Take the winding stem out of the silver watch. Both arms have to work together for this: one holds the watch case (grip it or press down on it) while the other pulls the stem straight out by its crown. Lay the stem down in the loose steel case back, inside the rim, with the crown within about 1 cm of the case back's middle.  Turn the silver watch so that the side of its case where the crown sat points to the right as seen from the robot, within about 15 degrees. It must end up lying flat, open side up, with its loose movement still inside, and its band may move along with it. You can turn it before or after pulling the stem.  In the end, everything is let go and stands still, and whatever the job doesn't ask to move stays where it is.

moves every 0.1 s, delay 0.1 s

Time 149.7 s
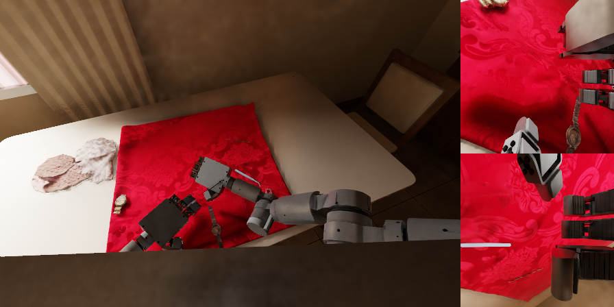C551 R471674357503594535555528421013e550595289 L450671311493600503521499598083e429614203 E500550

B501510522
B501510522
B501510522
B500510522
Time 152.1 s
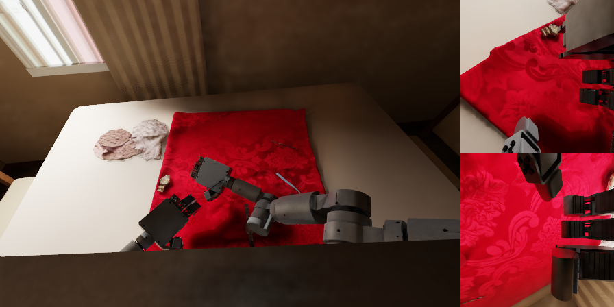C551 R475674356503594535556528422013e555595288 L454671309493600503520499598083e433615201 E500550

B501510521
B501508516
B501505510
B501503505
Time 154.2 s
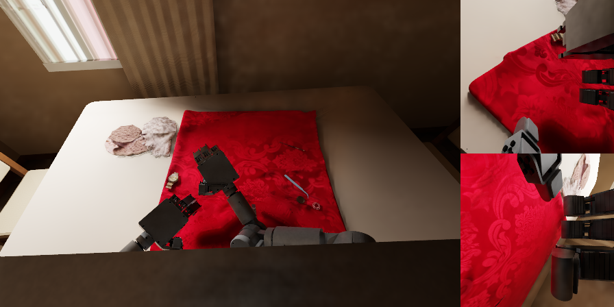C551 R481651353479583551495551414013e564614268 L456670309493600503521499598083e434614201 E500550

R556498493495526511500e510518468
R560504488493526510500e510516467
R564509483491527508500e510514466
R567517476488526507500e510512465
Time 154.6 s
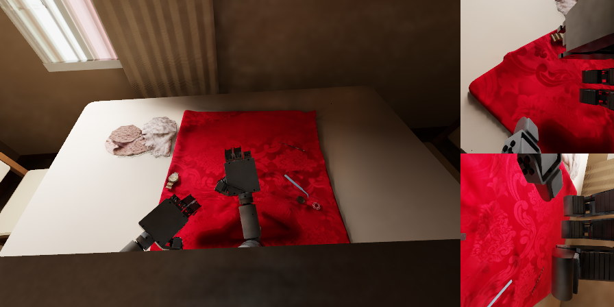C551 R507651350489586550454540421013e568621254 L456670309493600503521499598083e434614201 E500550

R565521470487524506500e511510466
R564524464486524505500e510507466
R559525461485522504500e508505468
R552524460484519503500e508503471
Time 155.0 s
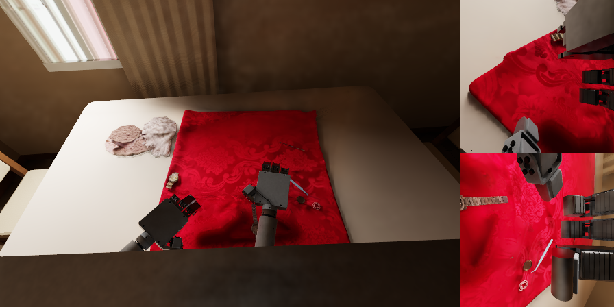C551 R535661337498594533426521436013e573625241 L456670309493600503521499598083e434614201 E500550

R547523458485518503500e508502473
R539520460486515503500e506500476
R532517464488512502500e506500479
R524513470490509502500e505499483
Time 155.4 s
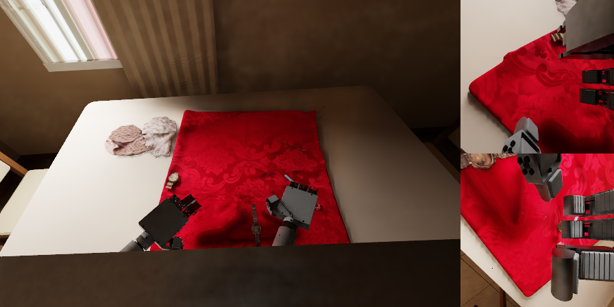C551 R553669321501599513413507452013e576626231 L456670309493600503521499598083e434614201 E500550

R517509477492507502500e503499488
R509505487496504501500e502499493
R503502495e501500498
hold
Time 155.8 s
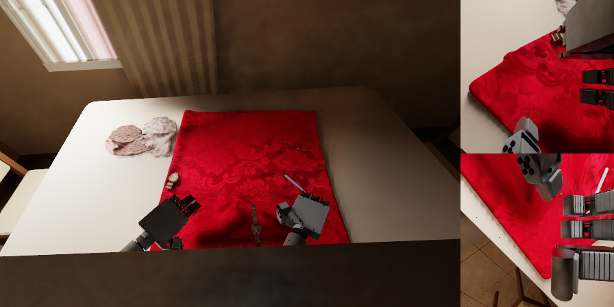C551 R558672315501600506410503457013e577625227 L456670309493600503521499598083e434614201 E500550

hold
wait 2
R501504504
R501509507
R501506505
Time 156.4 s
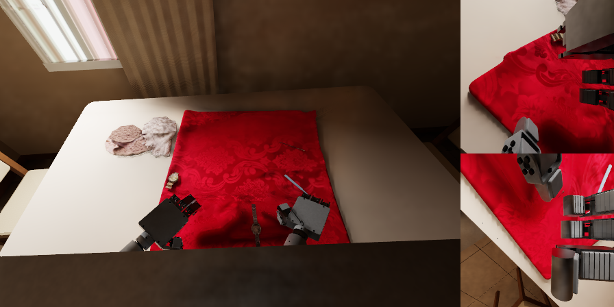C551 R559674315501600506409503458013e577625227 L456670309493600503521499598083e434614201 E500550

R501506506500499500500e496498498
R501510508e495498500
R501511508500499500500
R501510508
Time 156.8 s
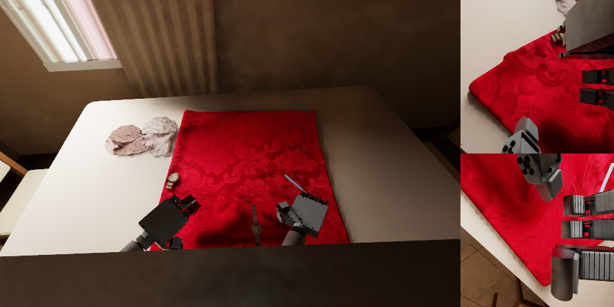C551 R559679318500600505410502457013e576625229 L456670309493600503521499598083e434614201 E500550

R501506506
R501506505499499500500
R501507506
R501507507
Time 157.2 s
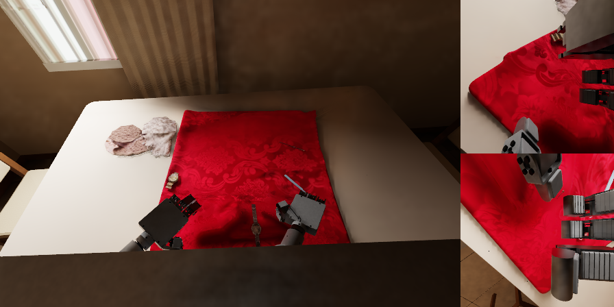C551 R560681321500600505410502456013e576626232 L456670309493600503521499598083e434614201 E500550

R500507506500499500500
R500506505
R501505504
R501504504
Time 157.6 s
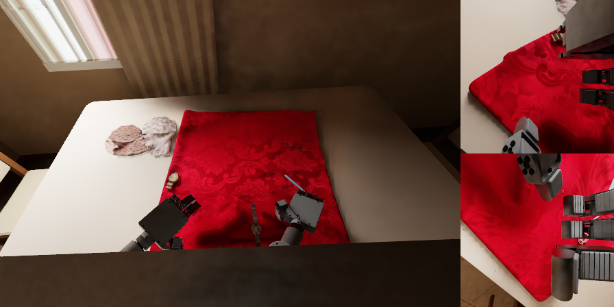C551 R560684323500600505411502455013e576626234 L456670309493600503521499598083e434614201 E500550

R500502503
R500502502
R500503502
R500504503500499500500
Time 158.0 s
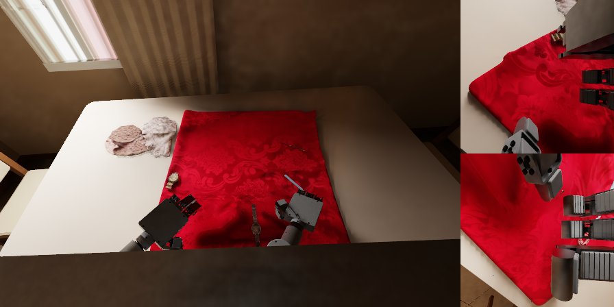C551 R560686324500600505411503455013e576626236 L456670309493600503521499598083e434614201 E500550

R500503503e505502507
R500502503
R501502502
R501502502
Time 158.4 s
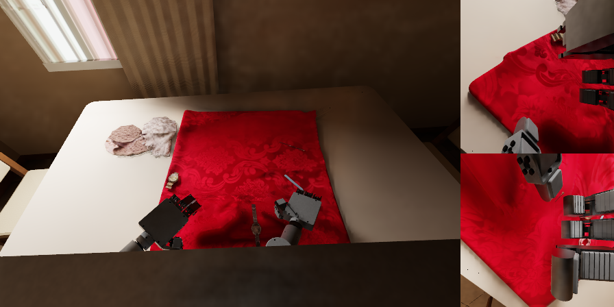C551 R560687326500600505411502454013e577626238 L456670309493600503521499598083e434614201 E500550

R500502502
R500502502
R500502501
R501502501
